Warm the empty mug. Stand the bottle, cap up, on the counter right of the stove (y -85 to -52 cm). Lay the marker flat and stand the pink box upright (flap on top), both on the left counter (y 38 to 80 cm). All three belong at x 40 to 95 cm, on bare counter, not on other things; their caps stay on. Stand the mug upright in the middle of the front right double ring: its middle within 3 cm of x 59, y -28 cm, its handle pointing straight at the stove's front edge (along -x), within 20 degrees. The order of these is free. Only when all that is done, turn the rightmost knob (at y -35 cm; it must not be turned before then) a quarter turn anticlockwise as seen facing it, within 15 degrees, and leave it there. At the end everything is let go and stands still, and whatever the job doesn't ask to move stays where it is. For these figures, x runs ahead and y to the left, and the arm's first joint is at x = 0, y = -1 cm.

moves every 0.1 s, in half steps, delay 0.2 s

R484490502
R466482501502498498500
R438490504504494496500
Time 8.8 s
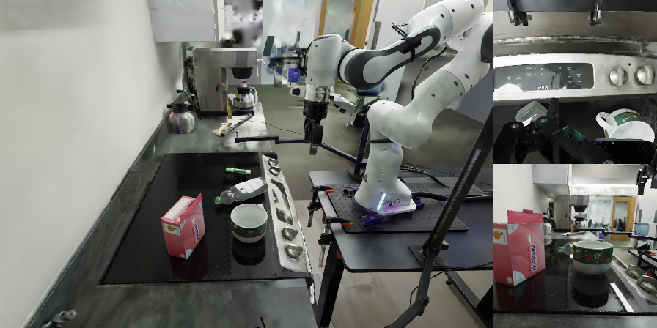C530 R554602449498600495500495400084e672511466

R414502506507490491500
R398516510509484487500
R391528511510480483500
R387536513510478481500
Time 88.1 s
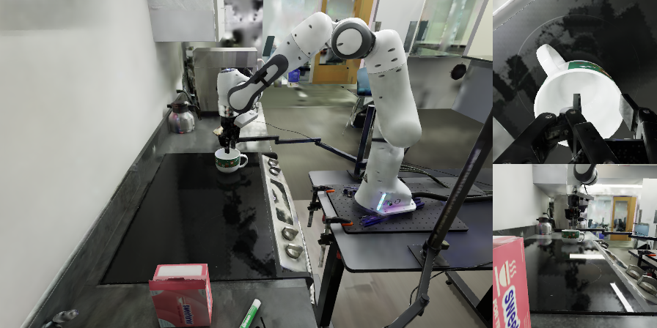C530 R483636517500600503446502416042e582515476

R549500511495556515500
R549498511493556515500
R547500511494556517500
R547500511494556517500
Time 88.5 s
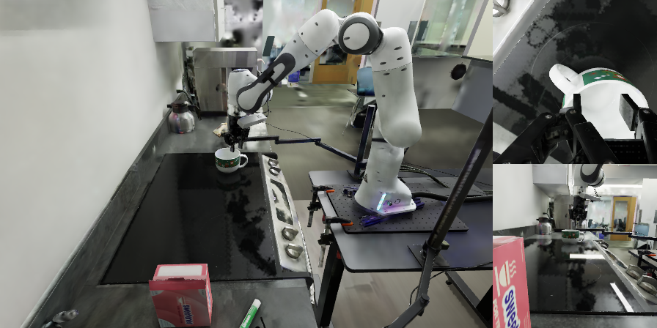C530 R489636520495600502425498434042e587511476

R547500511494556517500
R547500511493556515500
R545500512491556515500
R546500514491556515500
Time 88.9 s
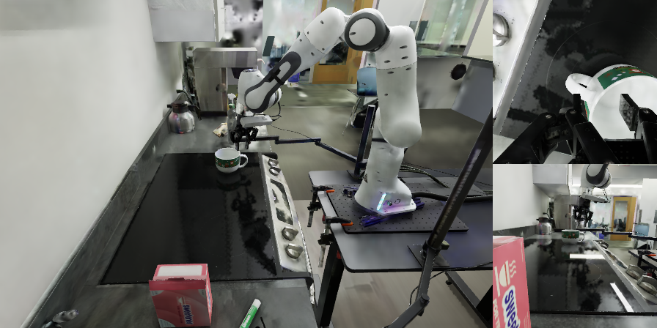C530 R495636522490600502412492454042e591509476

R546502514491556515500
R548502515491556515500
R548502515489556515500
R548502517489556515500
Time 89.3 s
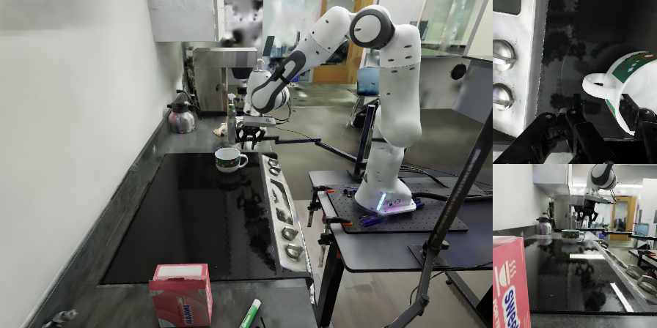C530 R502637525485599501403485483042e595507475

R548500519489556515500
R548500519489556515500
R548500519487556515500
R548502519487556515500
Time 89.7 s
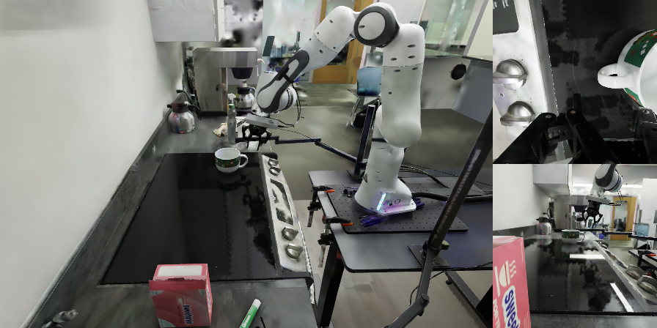C530 R508638527480598500403480510042e599505475

R548502521487556513500
R549502523487556513500
R549502523487556513500
R551502523485556512500
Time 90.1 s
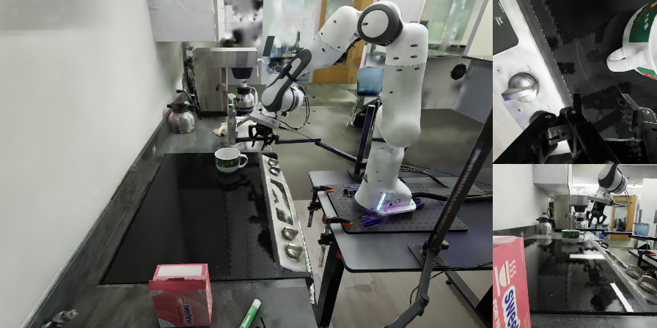C530 R514639530474597499410476537042e602504476

R551502523485554512500
R551502525485554512500
R551502525485556512500
R553504525485556512500
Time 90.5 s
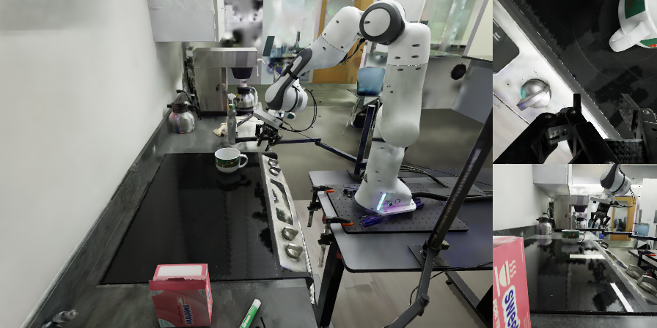C530 R520641532469595498424477561042e604503476

R553504525483556512500
R553504525483554510500
R553504527483554510500
R553504525481554510500
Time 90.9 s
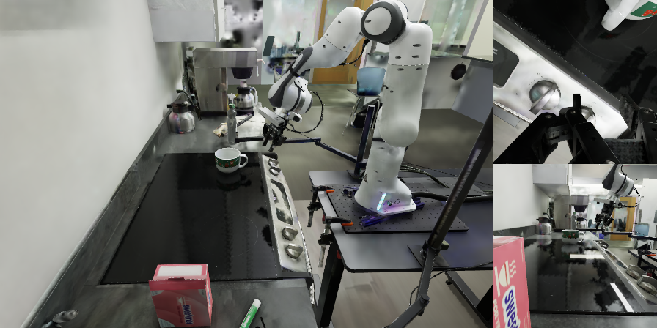C530 R525642535464593497441480578042e605503477

R552506523479554510500
R552506523477554510500
R554508523477552508500
R552510523481546508500
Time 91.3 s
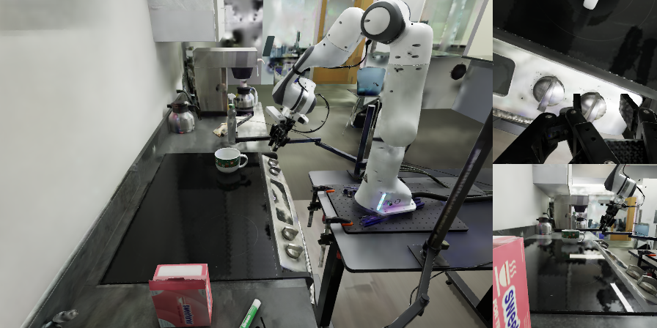C530 R532644539459591498466487593042e607503478

R548510519483538508500
R535506513488528505500
R531508511492520503500
R525512510494516503500
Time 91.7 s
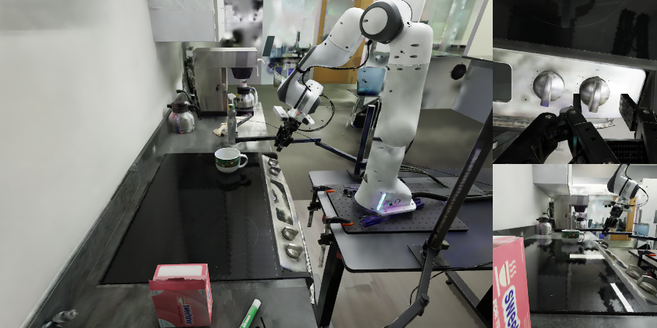C530 R538645541455589497485496599042e608503479

R525514510494514503500
R525518512496512502500
R528520515498510500500
R528524517498510500500
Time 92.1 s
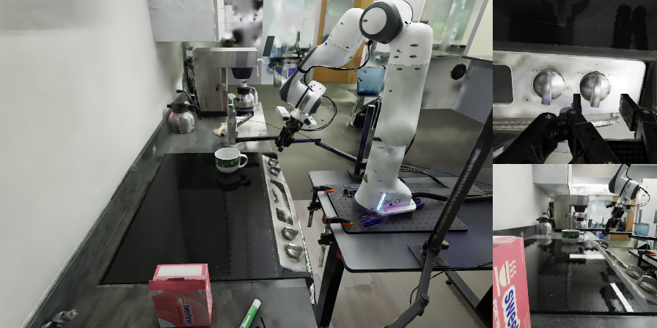C530 R540646542454589497491499600042e608503479

R526522516498508500500
R521518514500506500500
R517514514
R515512513
